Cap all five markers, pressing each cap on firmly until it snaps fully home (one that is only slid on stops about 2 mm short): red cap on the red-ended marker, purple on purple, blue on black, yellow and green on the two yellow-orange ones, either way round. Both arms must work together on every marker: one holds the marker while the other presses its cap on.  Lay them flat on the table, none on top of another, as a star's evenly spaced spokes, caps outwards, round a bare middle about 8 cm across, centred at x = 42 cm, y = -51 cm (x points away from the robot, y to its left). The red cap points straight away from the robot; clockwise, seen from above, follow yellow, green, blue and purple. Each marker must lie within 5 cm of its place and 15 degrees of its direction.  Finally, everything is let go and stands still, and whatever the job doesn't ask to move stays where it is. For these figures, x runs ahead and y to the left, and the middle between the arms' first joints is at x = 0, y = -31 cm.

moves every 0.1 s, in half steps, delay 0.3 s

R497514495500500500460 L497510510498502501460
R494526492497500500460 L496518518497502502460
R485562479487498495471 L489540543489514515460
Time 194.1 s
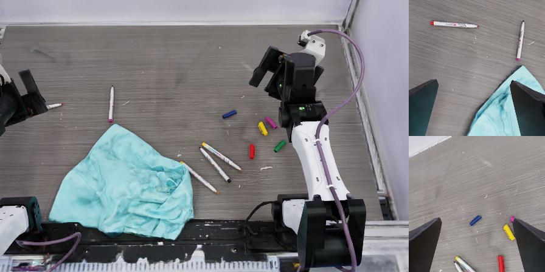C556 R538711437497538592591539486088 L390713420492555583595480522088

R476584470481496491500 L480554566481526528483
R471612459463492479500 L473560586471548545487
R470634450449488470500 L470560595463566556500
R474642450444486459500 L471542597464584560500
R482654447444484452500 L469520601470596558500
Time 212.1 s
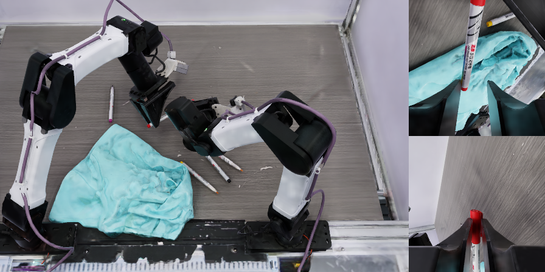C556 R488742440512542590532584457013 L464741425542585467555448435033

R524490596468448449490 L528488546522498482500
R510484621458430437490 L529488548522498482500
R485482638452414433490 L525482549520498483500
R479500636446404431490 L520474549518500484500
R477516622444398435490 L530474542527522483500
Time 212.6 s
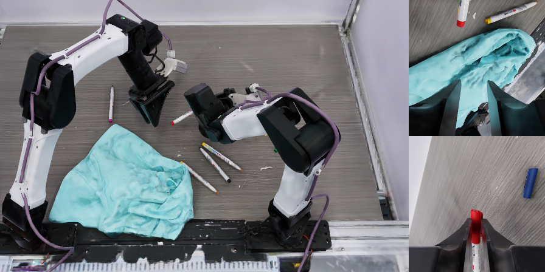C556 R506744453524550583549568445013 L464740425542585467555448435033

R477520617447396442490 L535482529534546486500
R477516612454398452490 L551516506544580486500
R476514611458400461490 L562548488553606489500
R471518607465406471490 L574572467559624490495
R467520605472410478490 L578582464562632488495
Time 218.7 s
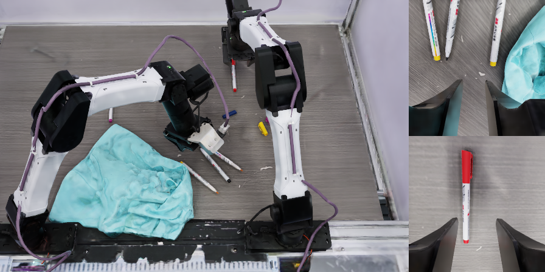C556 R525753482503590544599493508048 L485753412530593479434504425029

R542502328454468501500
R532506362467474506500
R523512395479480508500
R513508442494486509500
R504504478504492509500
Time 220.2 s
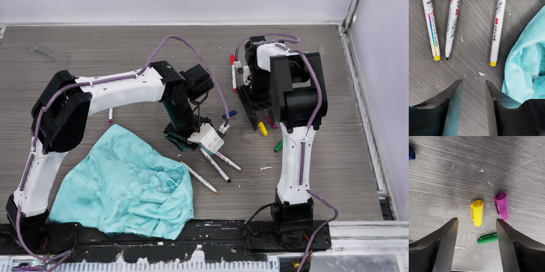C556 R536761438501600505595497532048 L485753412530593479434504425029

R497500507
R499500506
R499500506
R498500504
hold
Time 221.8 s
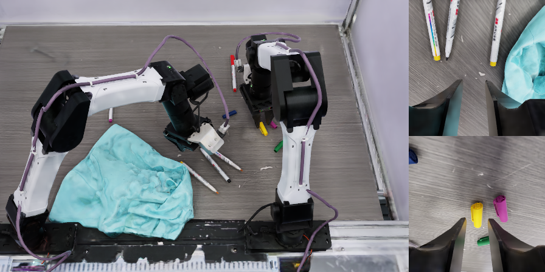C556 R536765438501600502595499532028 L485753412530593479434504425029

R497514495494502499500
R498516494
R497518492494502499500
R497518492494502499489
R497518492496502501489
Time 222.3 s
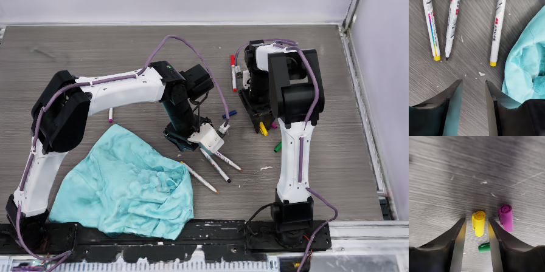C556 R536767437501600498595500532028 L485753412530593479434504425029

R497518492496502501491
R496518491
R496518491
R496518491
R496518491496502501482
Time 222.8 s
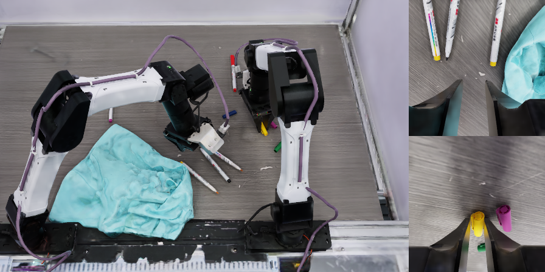C556 R536767437502600498595499532018 L485753412530593479434504425029

R496518491496502501482
R496518491496502501488
R496518491496502501488
R496518491496502501488
R496518491
R496516491
R496516491 L509502506
R496518491 L517502510
R495498496502502503490 L538502519
R493480505510502503490 L549502521
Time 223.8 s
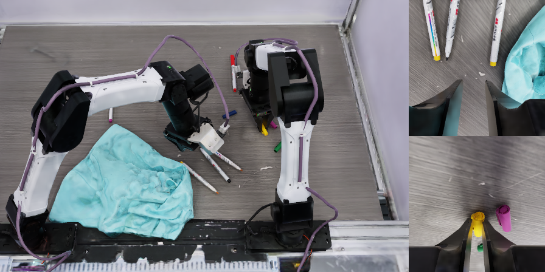C556 R536767437502600498595499532013 L485753413530593479434504425029

R494458512516502506490 L566498514
R491436519523502505490 L572496501
R494414519526508509490 L573494478495500506500
R498396514524512510490 L567494462496500508500
R503394510527542527490 L547516456494498509500
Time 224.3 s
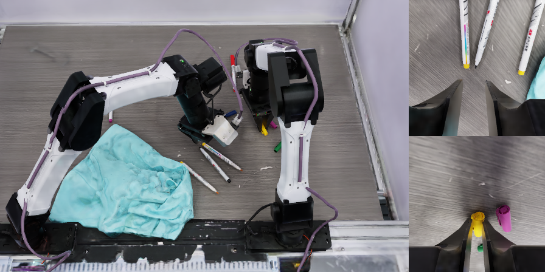C556 R536767438501600500595499532013 L498752419533592481435508425029

R506398508529568548490 L531538458495498511500
R511408509532592566490 L509546471495496511500
R510420507536602578490 L498542487497496510500
R498430511534598586490 L497522500501496504500
R488434521537594594490 L497510502
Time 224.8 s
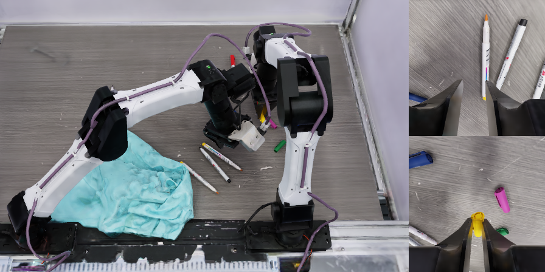C556 R537753441487598517599512508013 L510756413532592478433505426029

R489428533540586597490 L497510502
R491422539541580599490 L494510502
R494410543541564591490 L494508502
R497404544539552583490 L494506502
R499404540536532561490 L496502501
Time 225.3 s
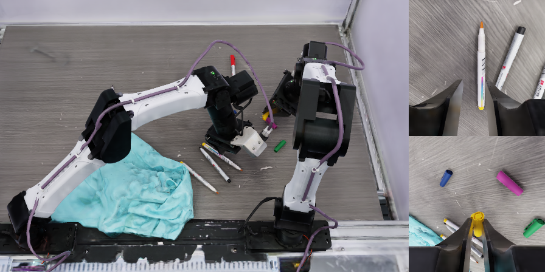C556 R539748439461580546569558457013 L511758412531592478434504425029

R499408530530520542490 L500496503
R500422520525508521490 L501492502
R500440510520504510490 L503492500
R501458504516502506490 L502492499
R503466500514500502490 L502492499
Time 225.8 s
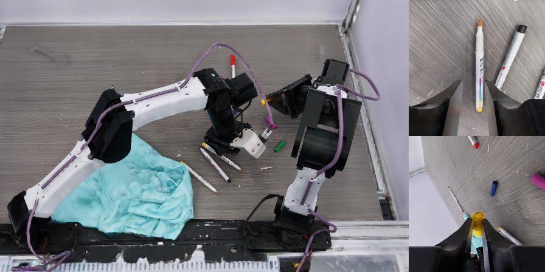C556 R539739445451557565531582451013 L510759413529593479434503425029

R504470499513500501490 L502492499
R503472498512500499490 L502492499
R503476498512500499490 L502492499
R502484499507500500490 L502492499
R500494500 L502492499
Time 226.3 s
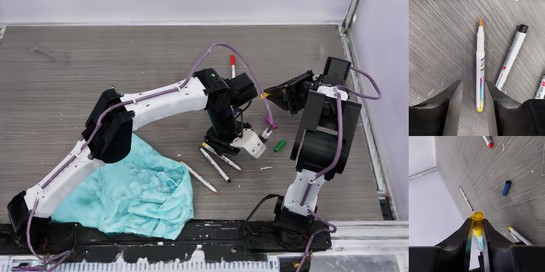C556 R539736445450554568528584454013 L510760413529593479435504425029

L502492499
R500504500 L502492499
R500504500 L502492499
R500504500 L500492500
R500504500 L500492500
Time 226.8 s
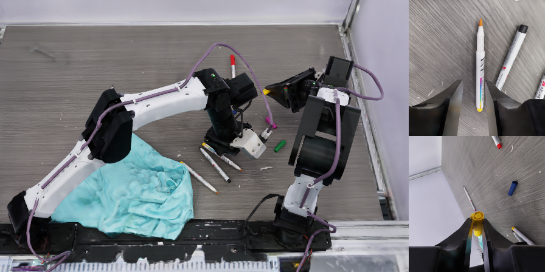C556 R539733445450551570528586457013 L510759413529593479434504425029

R500504500 L500492500
R500504500 L500496500
hold
hold
R500504500
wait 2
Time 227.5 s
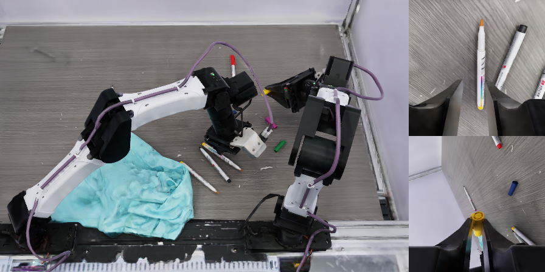C556 R539734445450551570528586457013 L510758413530593479434505425029

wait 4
L499514498498498504500
L500526497496498505500
L498536497496498508500
L497548495494498509500
L495556493494498512500
L493564493494498512500
L493566493494498512500
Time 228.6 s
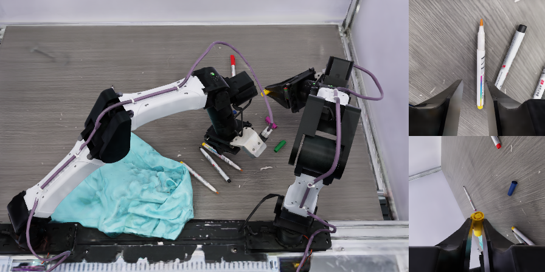C556 R539734445450551570528586457013 L510758413530593479435505424029

L493562493494500512500
L491562494494500512500
L491564494494500512500
L493556493495500511500
L495544496496500508500
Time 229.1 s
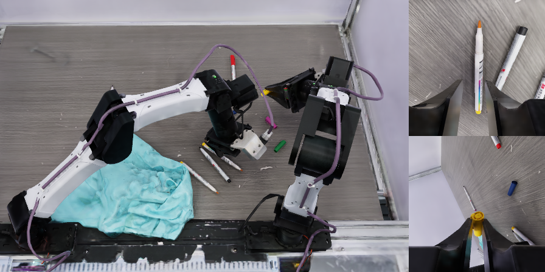C556 R539734445450551570528586457013 L510762412528594478435501424029

L495538496496500508500
L495538496496500508500
L495538496496500508500
L495538496497500507500
L495534496497500507500
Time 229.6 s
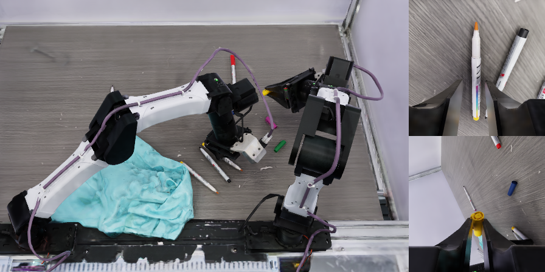C556 R539734445450551570528586457013 L509764412526594477435500424029

L496522498
L496522498
L496522498
L496522498
L496520498
L496520498
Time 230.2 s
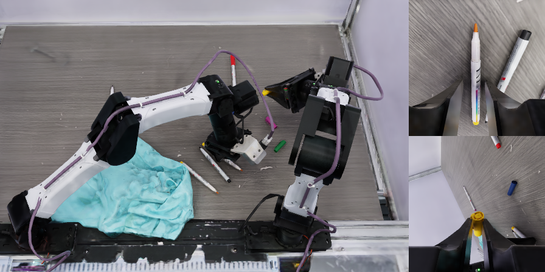C556 R539734445450551570528586457013 L509766412525594477435498424028

L496520498
L496520498
L496520498
L496520498
L496520498
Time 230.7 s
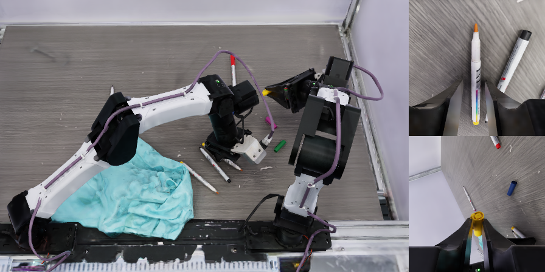C556 R539734445450552570528586457013 L509766412525594477435498424028

L499510498498500501500
L500502500500500500500
L500502500500500500473
L500502500500500500473
L498502497498500501482
L499498498500500500493
L499498498500500500493
L499498498500500500493
L503478500502500496493
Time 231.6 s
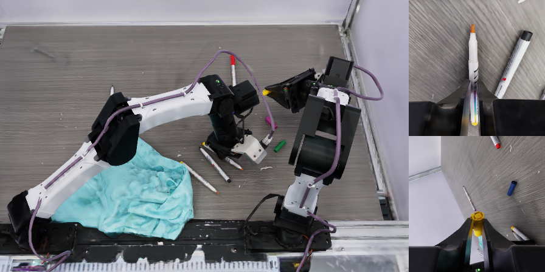C556 R539734445450552570528586457013 L509766412525594477435498424009

L507458503504500492493
L511426505507500485493
L516396508510500480493
L507380510510498480493
L499362513508494480493
R486502500 L467350526494462485493
R471504501 L435348536480430490493
R435512505498498497490 L411364544464400491493
R403516508498498494490 L392382552454382494493
R371514518500500490490 L393402549448376493493
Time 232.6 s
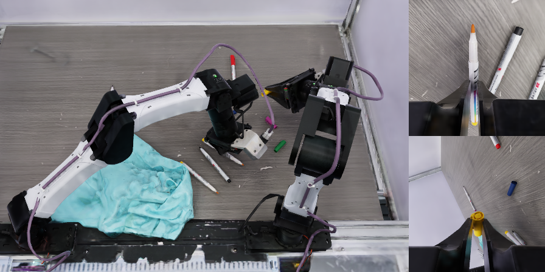C556 R538734445450552569528585456013 L508756412529593478443499418009

R359512529503506490490 L409414545449376490493
R358508535511512495490 L416422540449380487493
R362508537516518501490 L417424542451384486493
R387512527513522505490 L423428543461404483493
R405504518513522508490 L428432544472422481493
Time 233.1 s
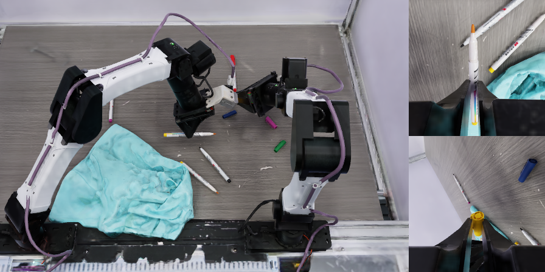C556 R509740444446558561536582455013 L484749421538589476513469406009

R444488518515522507490 L451436535486450480493
R467478516515520507490 L470442524496472481493
R491482519513516505490 L492442516503488480493
R503486515510512503490 L501444509507494483493
R506486515510510503490 L505442507510496483493
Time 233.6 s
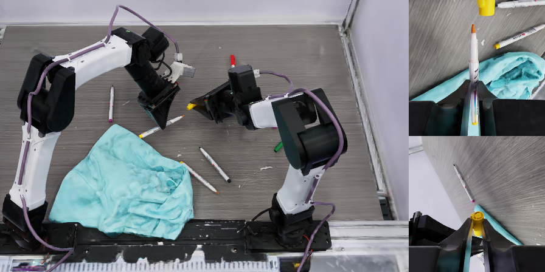C556 R488743443447556564533583455013 L469747428548585478554452431009

R506488513508506501490 L503444508510496483493
R505488511508506501490 L501444509510498483493
R503490508507504503490 L501442509511498485493
R503490508506504501490 L501444509511498485493
R502492506 L501456509509498489493
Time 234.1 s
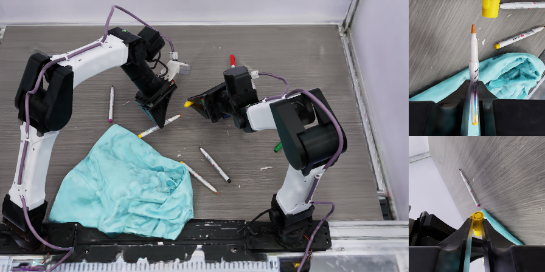C556 R488743444449554567531584455013 L469747428550584477554450432009

R501492504 L501476504505500494493
R501494502
R500496500 L500510500
R500496500 L500510500
L500510500
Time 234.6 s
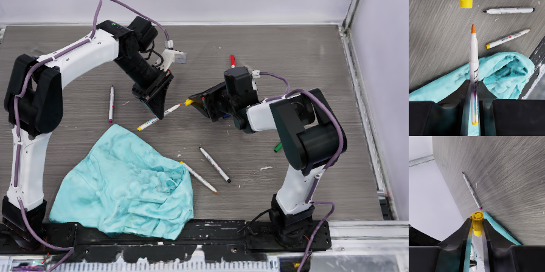C556 R489742445451553569530585457013 L469739429556581483551450430009

L500510500
L500510500
L500510500
L500508500
L500508500
L500508500
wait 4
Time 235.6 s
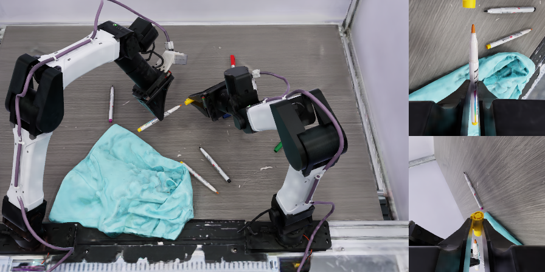C556 R489742445450552570530585457013 L469740429555581482552449431009

R495500496500498500490 L498500501
R490500493 L498504501
R485500489500494500490 L498504501
R481502487500492500490 L498504501
R477502485500492500490 L498504501
R474502481500492500490 L498504501
R480502485500494500490 L498504501
R489502491 L498504501
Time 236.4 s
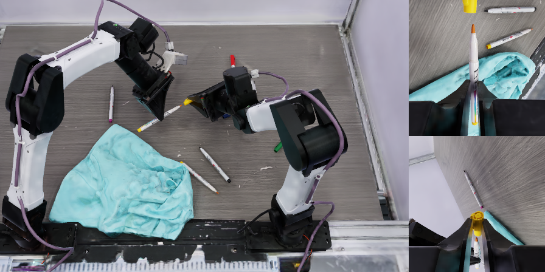C556 R487742444449552569530585458013 L469740429555581482552449431009

R491502491
R493502493
R493502493
R493502493
R493502493
R495502496
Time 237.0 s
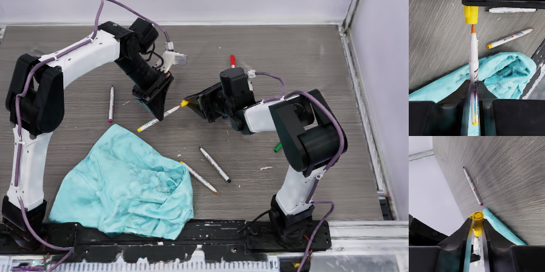C556 R486741444449552568531585458013 L469740429555582482552450431009

R498504497
hold
hold
hold
hold
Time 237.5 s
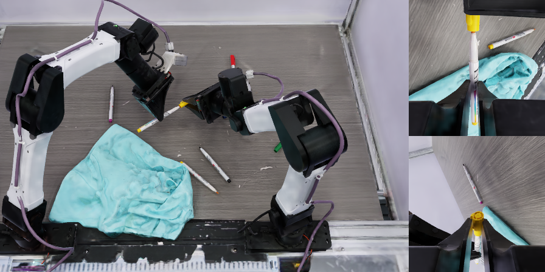C556 R485741443448552568531586459013 L469741429555582482552450430009

hold
hold
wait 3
R489504491
R481502484499502498490
R471502476
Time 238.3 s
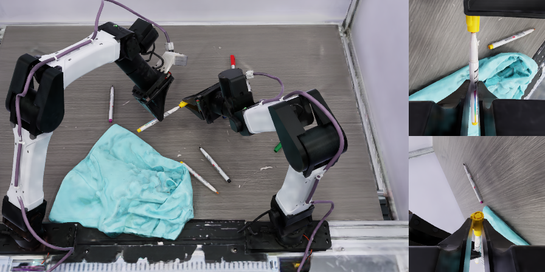C556 R485741443447551568531586459013 L469741429555582482552450430009

R467502474
R457502457496492501490 L523488525512500489493
R440500437493476505490 L547476552525502477493
R431498417488462511490 L571460575539504465493
R415494391484446516490 L594442600552504453493
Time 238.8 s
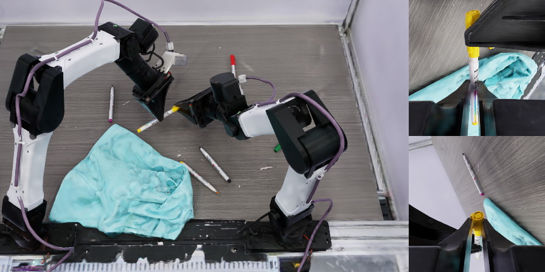C556 R479742438446552567531586458013 L469741429555582482552450431009

R417494394484446516490 L594442600552504453493
R420494398486446515490 L592442602552504453493
R421494396486446515490 L590442603552504453493
R421494396486448515490 L590442603552504453493
R459496446492472506490 L550468560530500474493
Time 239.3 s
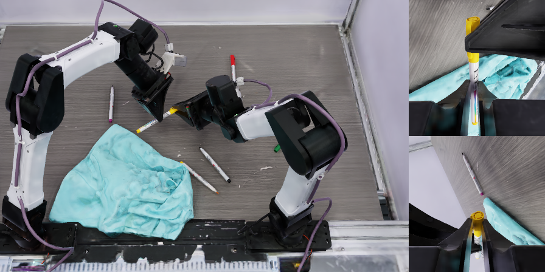C556 R478742438447552567530586458013 L468741429554582481552450431009

R499500496499498498490 L513492518505498494493
R519500513500502497490 L505496511503498498493
R541500530501504494490 L501498502498498501493
R537500528501504494490
R531500522501504494490
R523502518503506493490 L494498499
R520502518501506494490 L493498500501500504493
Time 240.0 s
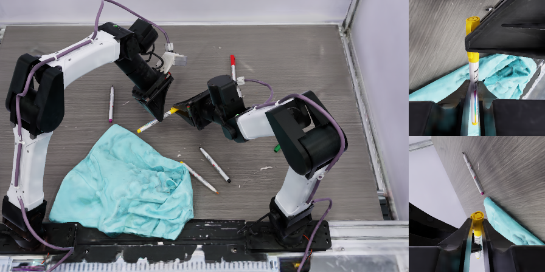C556 R479741438445551566530586459013 L470741429556581481551449431009

R520502518501506494490 L493498500
R520502518501506494490 L493498500
R520504518503506493490 L493500500
R517504517501508492490 L493500500
R515504514500508493490 L493500500
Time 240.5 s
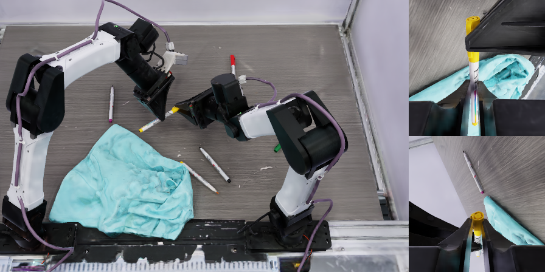C556 R480741438444551565530586459013 L470741429557580482551448431009

R514506512500508493490 L492502499
R514508510499508496490 L490502497
R513508508499508496490 L492502496
R513508508499508496490 L491502494
R513508508499506496490 L493502493
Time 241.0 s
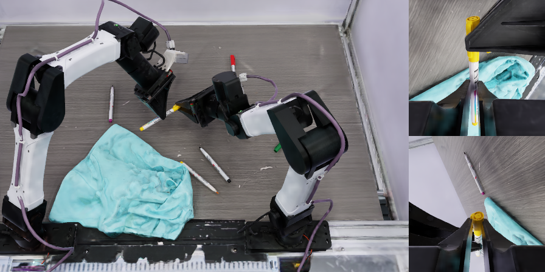C556 R480741439444551566531586460013 L471740430557580483551449431009

R513508508499506496490 L494502495
R512508506499506496490 L494502495
R510508507499506496490 L493502493
R510508507499506496490 L493502493
R510506507499506496490 L493502493
R510506507499506496490 L493502493
R510506507500506497490 L493502493
R512506506502506496490 L493502493
R510506507502506496490 L493502493
R503506500502506496490 L493502493497500502525
R493506493502506496490 L493502493497500502525
